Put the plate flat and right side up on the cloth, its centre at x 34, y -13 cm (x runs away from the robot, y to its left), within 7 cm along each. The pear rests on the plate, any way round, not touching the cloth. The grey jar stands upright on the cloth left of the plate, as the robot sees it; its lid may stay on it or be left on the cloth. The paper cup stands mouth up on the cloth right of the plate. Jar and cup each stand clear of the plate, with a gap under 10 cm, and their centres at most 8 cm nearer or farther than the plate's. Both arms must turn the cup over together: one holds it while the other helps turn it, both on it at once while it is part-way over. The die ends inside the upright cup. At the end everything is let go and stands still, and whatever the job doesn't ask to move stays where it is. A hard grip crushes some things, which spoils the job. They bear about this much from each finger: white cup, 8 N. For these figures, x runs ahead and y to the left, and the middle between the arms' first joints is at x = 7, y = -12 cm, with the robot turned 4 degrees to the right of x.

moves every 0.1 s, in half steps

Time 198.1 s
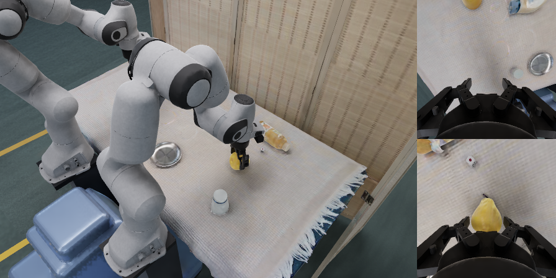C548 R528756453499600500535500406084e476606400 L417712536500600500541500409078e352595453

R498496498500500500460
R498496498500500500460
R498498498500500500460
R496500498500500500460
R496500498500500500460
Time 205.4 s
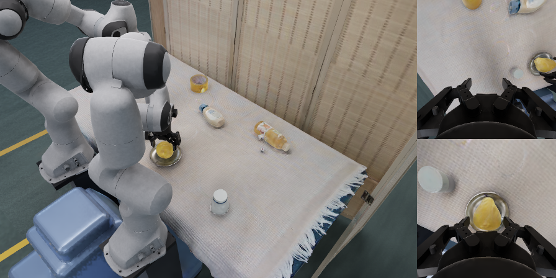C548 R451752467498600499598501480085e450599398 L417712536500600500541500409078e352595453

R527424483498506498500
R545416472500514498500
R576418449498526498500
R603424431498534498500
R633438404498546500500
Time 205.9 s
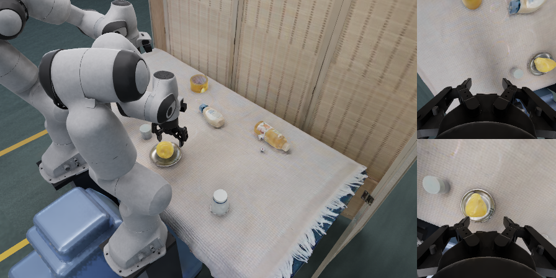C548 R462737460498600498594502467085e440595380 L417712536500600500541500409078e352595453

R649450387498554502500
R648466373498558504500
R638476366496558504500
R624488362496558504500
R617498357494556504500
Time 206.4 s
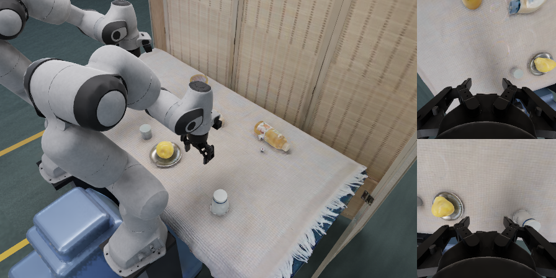C548 R489732436493600498575504434085e435595367 L417712536500600500541500409078e352595453

R611510349492552502500
R605518345490552502500
R589532360490544502500
R576542377490538500500
R556550412490526500500
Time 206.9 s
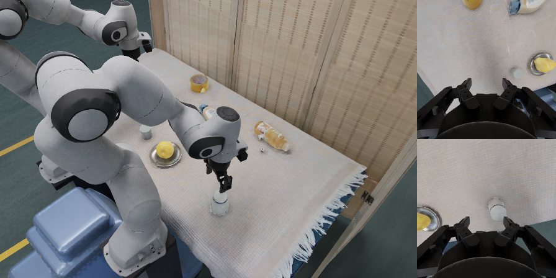C548 R505735410490600498550503413085e434595367 L417712536500600500541500409078e352595453

R543558440492518500500
R527554469492510500500
R521548485492504502500
R516536493492500500500
R516524497494500500500
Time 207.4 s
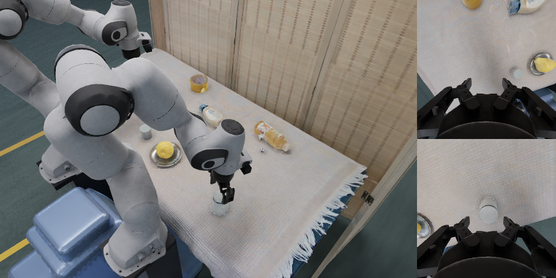C548 R507741404489599497545502411085e441594370 L417712536500600500541500409078e352595453

R518516497
R520514499
R520512499
R520512499
R516512499
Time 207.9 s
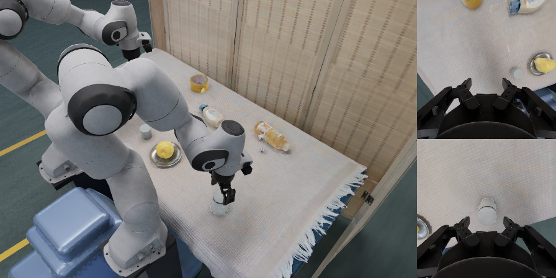C548 R508742404490599497545502411085e442594371 L417712536500600500541500409078e352595453

R512512503
R508508504
R504504506
R500500506
R498498504
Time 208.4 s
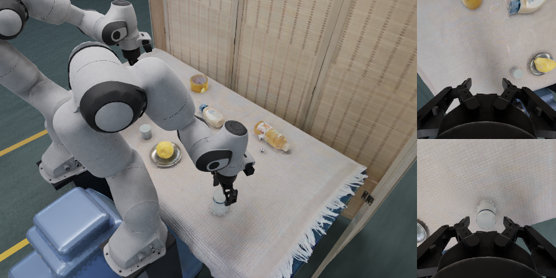C548 R510744404490599495544500410085e447594373 L417712536500600500541500409078e352595453

R498496502
R498496498
R498496498
R498496498
R498496498
R498496498
R498496498
R498496498
R498496498500500498470
R498496500500500498470
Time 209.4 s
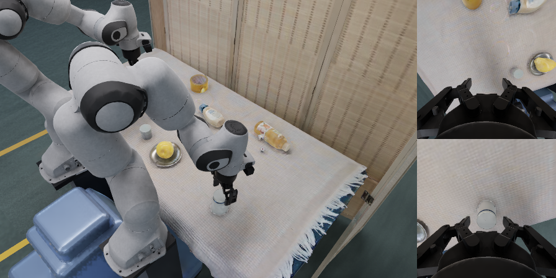C548 R510744404490599495545500410075e447594373 L417712536500600500541500409078e352595453

R498498500500500498473
R498500500500500500488
R498506498
R496512498
R496516498
R494522498
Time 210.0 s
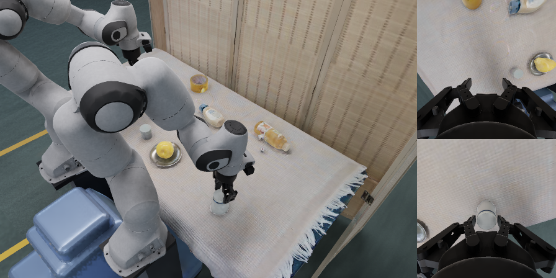C548 R510744404490599495545500411055e447594373 L417712536500600500541500409078e352595453

R494526498
R494530498
R496532498
R496534498
R498532498
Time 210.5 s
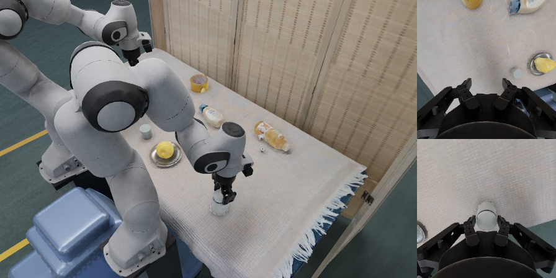C548 R510745404492600496545500411055e448594373 L417712536500600500541500409078e352595453

R498532500
R498528500
R498524500
R498522500
R500520500
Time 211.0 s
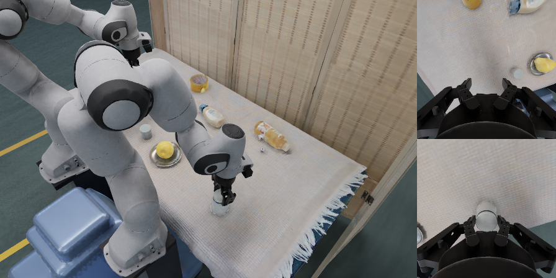C548 R509747404491600496545500411055e450595374 L417712536500600500541500409078e352595453

R500518500
R500514500
R500512500
R500512500
R500512500
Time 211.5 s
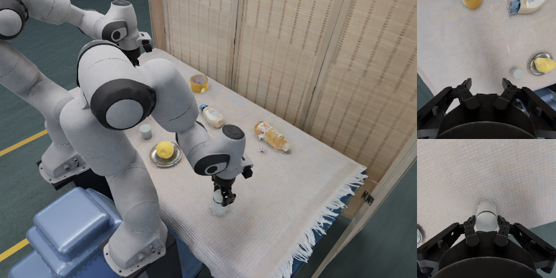C548 R509747404491599496545500411055e451595375 L417712536500600500541500409078e352595453

R500510500
R500510500
R500510500
R500508500
R500508500
R500508500
R500508500
R500508500
R500508500
R500508500
R500508500
R500504500
R500498500
R500486500
R500472500
R500454500
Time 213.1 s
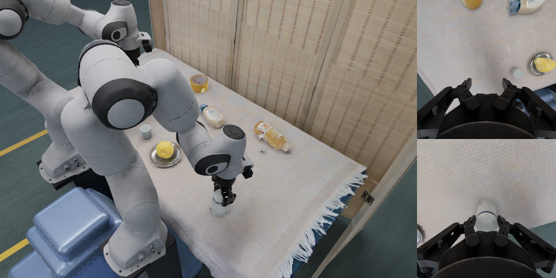C548 R509748404490599495545500411055e451595375 L417712536500600500541500409078e352595453

R500434500
R500424500
R500418500
R498428500
R496440498
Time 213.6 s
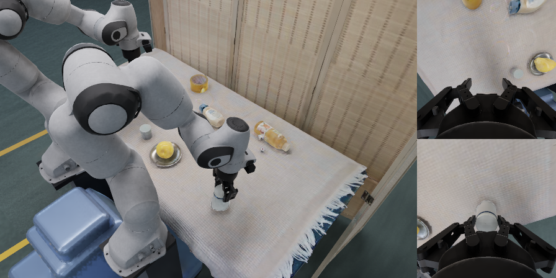C548 R510740404489599494545500410055e444594371 L417712536500600500541500409078e352595453

R494454498
R494466498
R492474498
R492476498
R492476498
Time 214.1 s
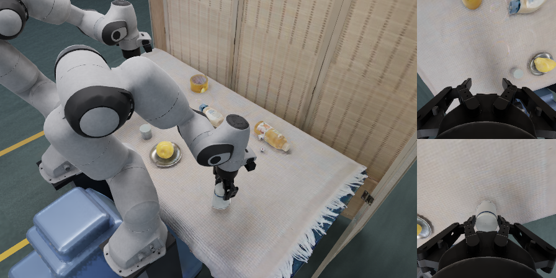C548 R510738404489599495545500410055e441595369 L417712536500600500541500409078e352595453

R492476498
R494476498
R498480500
R500486500
R498494500
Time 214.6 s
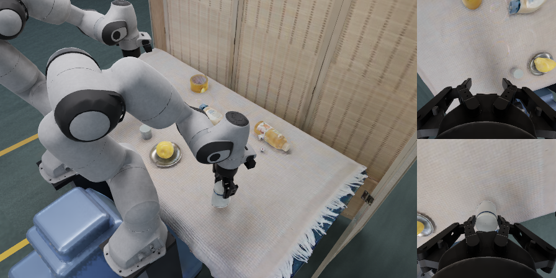C548 R510735404489599495545500411055e437595368 L417712536500600500541500409078e352595453

R496502498
R496506498
R498506498
R502504500
R504502502
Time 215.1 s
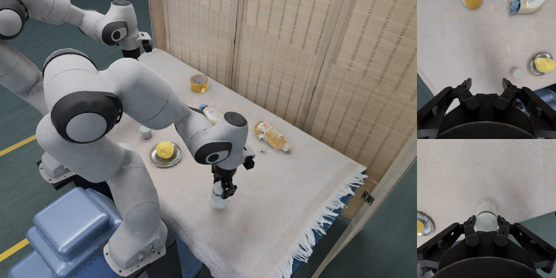C548 R509735404489599495545500411055e436595367 L417712536500600500541500409078e352595453

R504502502
R504502502
R504502502
R504502502
R504502502
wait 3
R500498506502504500500 L504498496500498496507
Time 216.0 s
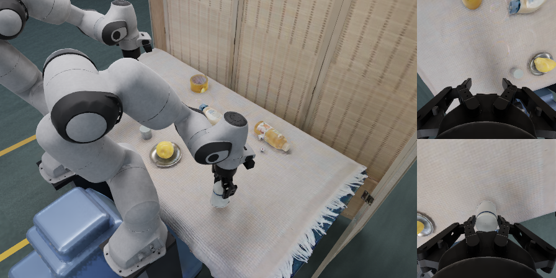C548 R509735404490599495544500410055e436595367 L417712536500600500541500409078e351595453

R497494514504508502500 L508496494498494492507
R490480536514520505500 L525486481493484478507
R485466555522530509500 L539478470488474461500
R478444587533546516500 L556466455479464445500
R473424611541558522500 L567456445475456433500
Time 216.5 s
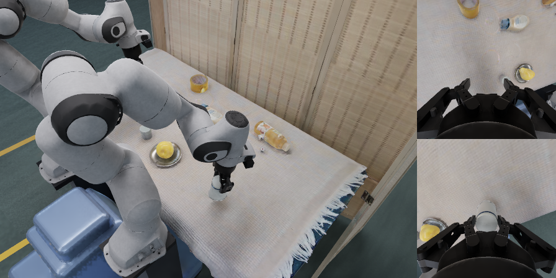C548 R508732411486599506528510405055e435595365 L425709532520597490552481417085e349595453

R466406631547568530500 L569454433469450425500
R461396642550574536500 L568456425464446422500
R459394650552574544500 L566462421455448424500
R457396652552574548500 L564466419449450426500
R457400652551570556500 L568472419441456427500
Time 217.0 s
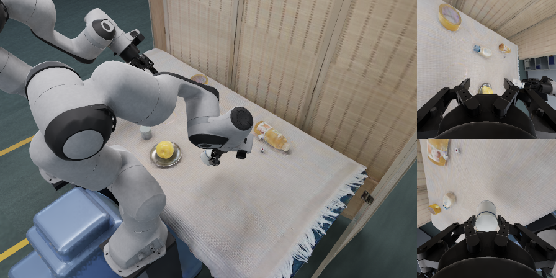C548 R501717437476587543476538411055e433597357 L442700520570568477551431449085e338597454

R457404652549568562500 L570478419433460427500
R459408652549564568500 L568486417427468429500
R463412652547560572500 L568494421425476432500
R467420651544552578500 L565506431427484439500
R473430651542546580500 L567518439430488445500
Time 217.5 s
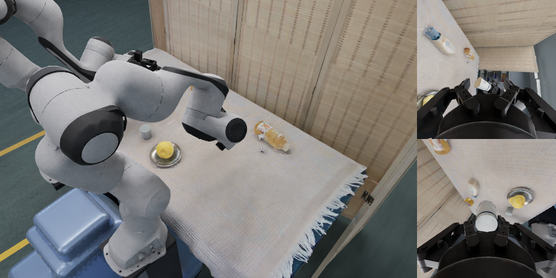C548 R491702464469557576427537443055e438597356 L457692505596511472511401499085e341597467

R481440647540540580500 L570528449442494457500
R489450646536534578500 L574536453453498468500
R496460628531526567500 L572536461471502483500
R503466614527522557500 L569528469482502493500
R512472587522516541500 L555518479490502500500
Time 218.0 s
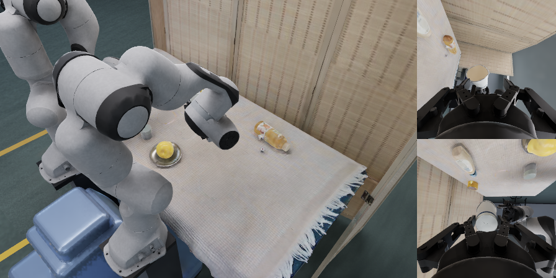C548 R485695484466526590407506463055e448595367 L470695498596485475491403523085e371597476

R517476567519512527500 L539506482494502502500
R522476545513510515500 L519500485494502502500
R523476533512508509500 L507500488494502502500
R521474527512506505500 L500504490494500504500
R519474525512506503500 L499506488492500504500
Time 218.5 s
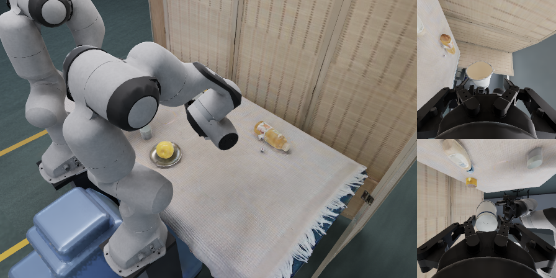C548 R485695488466521592406499465055e451595372 L473694497595484475490403523085e374598476

R519476525510506500500 L499506488492500504500
R519478525510506500500 L499506488492500504500
R515482523508504500500 L499506488494502504500
R509490516506502498500 L496506492494500504500
R506500508 L494506496
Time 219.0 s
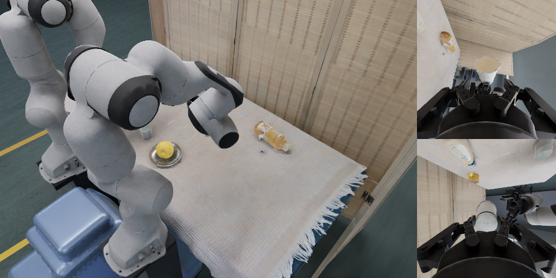C548 R487692491468517593405499468055e451595373 L474695496595484474491404525085e375598476

R502504504 L494504500
R498504500 L496502502
L498498504
L498496504
L500496502
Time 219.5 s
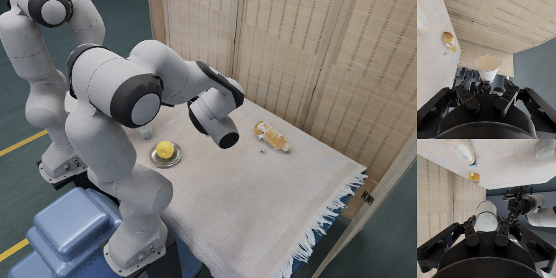C548 R488692491468517593405500468055e452595374 L473696496596485475492404526085e375598476

L500496500
L500496498
L500496498
L500496500
L500496500
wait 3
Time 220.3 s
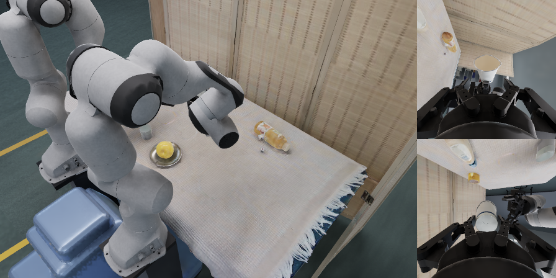C548 R487692491468517593405500468055e452595374 L473695496596485475491404526085e374598476

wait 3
L500500496
L502498494
L515494489
L525490483
L541488480
L551488480
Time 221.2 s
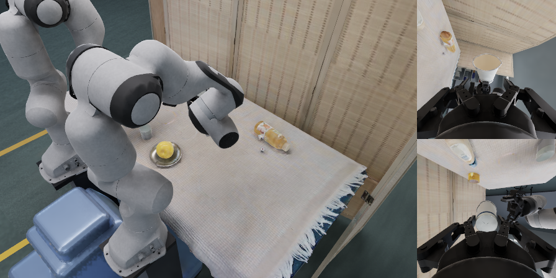C548 R487692492468517593405500468055e452595374 L476694494596484476491404526085e373597475

L547490482
L549494486
L545496490
L542498492
L538500494
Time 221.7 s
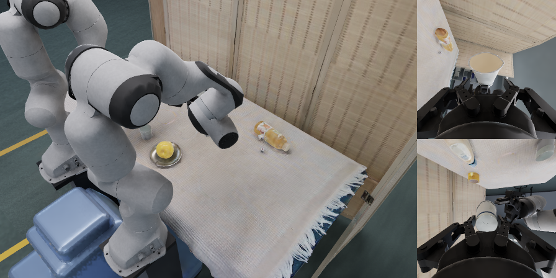C548 R487692491468517593405500468055e451595373 L482692492596484476491404527085e374597473

L536502494
L536504494
L536506494
L534506494
L532508495
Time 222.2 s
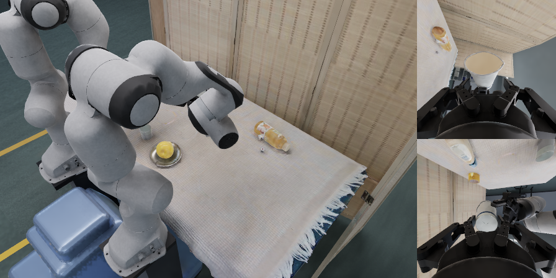C548 R487692491468517593405500468055e451595373 L485690491596484476490404527085e375597473

L526510497
L522512499
L520514499
L520514499
L520514499
L518514499
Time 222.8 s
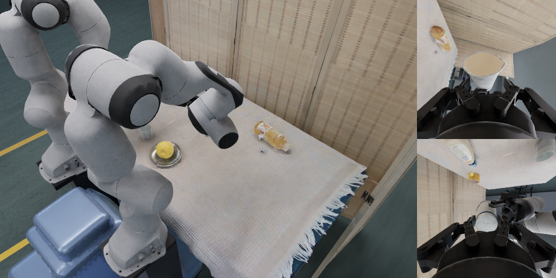C548 R487692491468517593405500468055e451595373 L487690490596484476491404526085e376597473

L514512501
L508510502
L502504504
L498498504
L496494504
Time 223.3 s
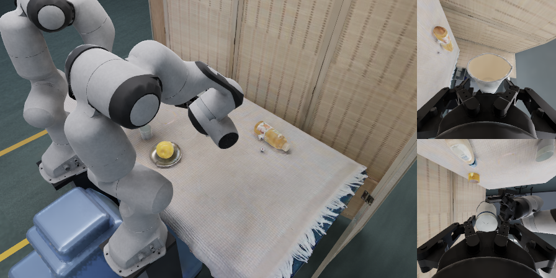C548 R487692491468517593405500468055e451595373 L489693490596486475493404526085e379598473

L494492502
L494492500
L496492498
L496492496
L496494496
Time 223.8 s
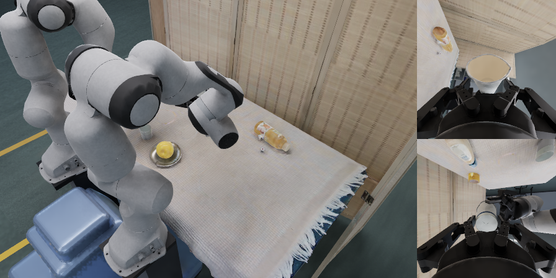C548 R487692491468517593405500468055e451595373 L489692491596485475492404526085e379598473

L496494498
L496496498
L496496498
L494496498500500500479
L494498500500500500479
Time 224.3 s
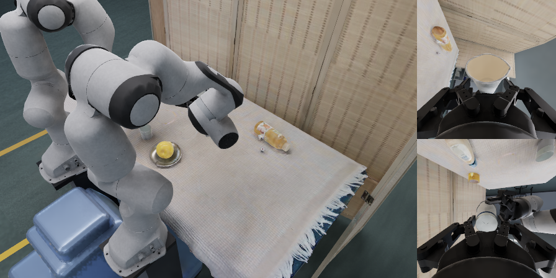C548 R487692491468517593405500468055e451595373 L489692491596485475492404526077e379598473

L494498500502500500480
R502500500502500502500 L494498502504500500495
R502496500508500504500 L492498506508500502500
R502494500514500505500 L492496508514500505500
R500492500520498507500 L490494510522502507500
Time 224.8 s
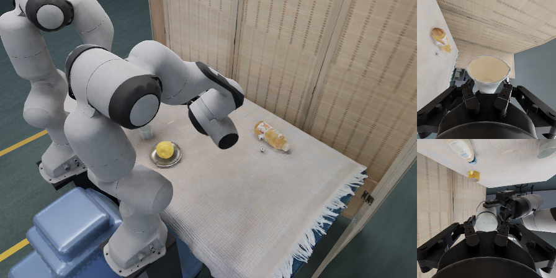C548 R487691491469515594405500468055e451595373 L488691492596485476491404526064e378598473

R500494498524498507500 L490492510528502509500
R502498500528498507500 L492490510532502511500
R504500500530500507500 L491492512534502512500
R504502502530500507500 L494492510535502514500
R506504502530500509500 L496492510538502512500
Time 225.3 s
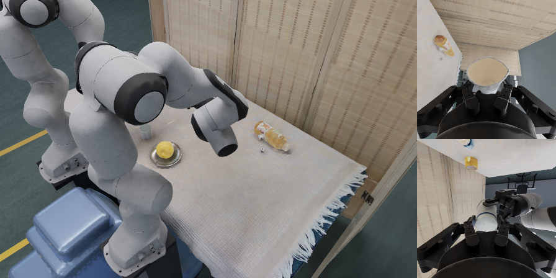C548 R486687491468497595405499468055e455595377 L487688493596493473496401512064e367596472

R506502500530500509500 L496490510538500512500
R508504500530500507500 L498488506539502512500
R510504500530500507500 L500488502539502514500
R510504500528502507500 L500488502537502514500
R510504502528502507500 L500486502538502512500
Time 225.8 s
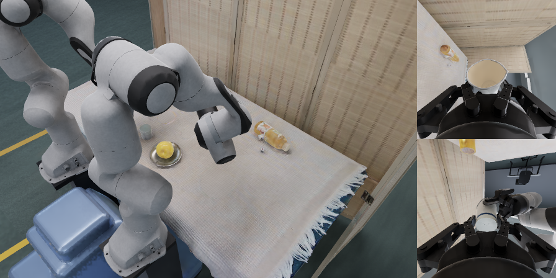C548 R486684491468480593405499467055e460597385 L487685494597503474502400496064e358595471

R510506502528500507500 L500486504538504512500
R510506502528500507500 L500486504538504512500
R512506505528500507500 L500486506539502512500
R512506507528500507500 L500486510539502512500
R512506507528500505500 L500486510539502514500
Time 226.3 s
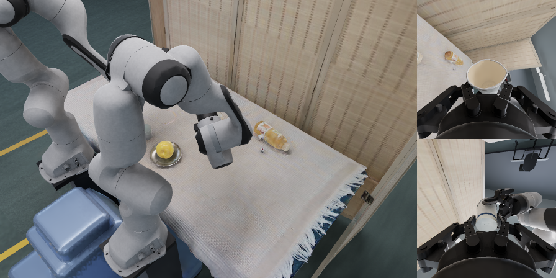C548 R486681490471463588405499468055e465600393 L487682493596513475508402480064e351595469

R512508509526500505500 L499486512538502512500
R512510509524500505500 L499488512534502510500
R510514508518500503500 L499492512528502507500
R510518506512500501500 L497496512524502507500
R510520506508500500500 L499500512520502505500
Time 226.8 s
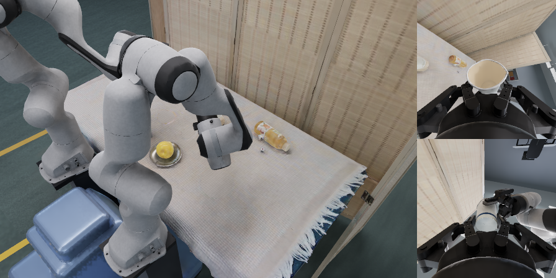C548 R486679490472451583405499467055e470604401 L487680493595520476512406468064e347595468

R510518506 L500500510518502505500
R510518506 L500500510516502503500
R508518506 L500500510514500503500
R508518506 L500500510512500503500
R506516504 L500500508508500502500
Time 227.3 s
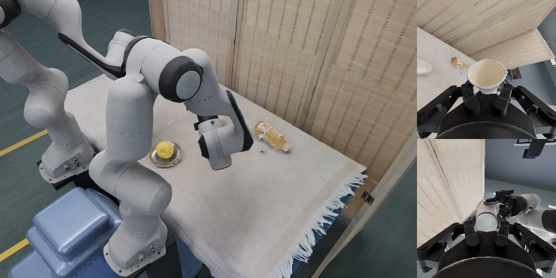C548 R487680491472449582405500468055e472605404 L487680494595523477513408462064e347595467

R504512502 L500498504
R502506500
hold
R498494500
R498492498
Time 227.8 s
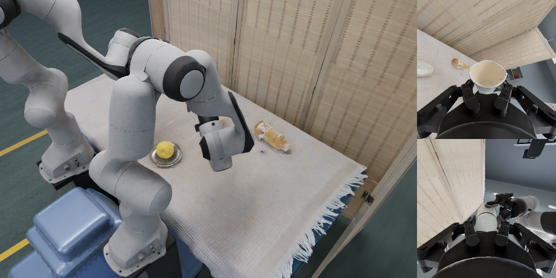C548 R488683491472449582405500468055e473607406 L487679495595524478513409461064e347595466

R496492498
R498492498
R498492498
R498494498
R498494498
R498494498
R498494498500500500513
R498494498500500500513
R498496498498500500511
hold
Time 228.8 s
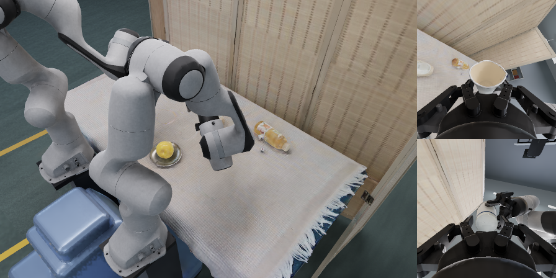C548 R488681491472449581405501468068e473607405 L487679495595524477513409461064e347595466

R498502498
R498504498
R498506498
R498504498
hold
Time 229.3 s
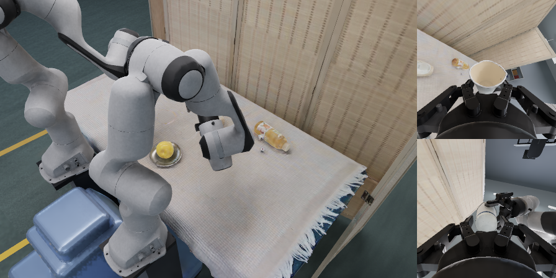C548 R488682491472450582405500468068e472606405 L487679495595524477513409461064e347595466

hold
R500500498
R500500496
R505506484
R509512472
R518522457496498500500
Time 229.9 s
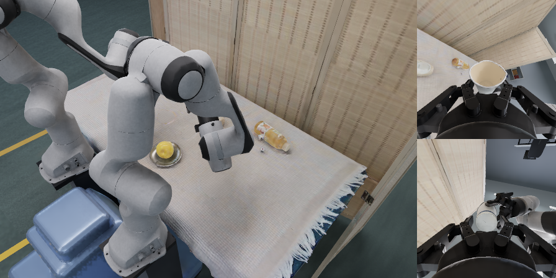C548 R488683489473450583405499469068e473606404 L487680495594524477514409461064e347595466

R525530443494496500500 L500500500502502500500
R543540442478494501500 L494498500510508502500
R557548447462492502500 L490496500518514503500
R578558462436490505500 L486496497532524505500
R589554474418488506500 L482496495544532506500
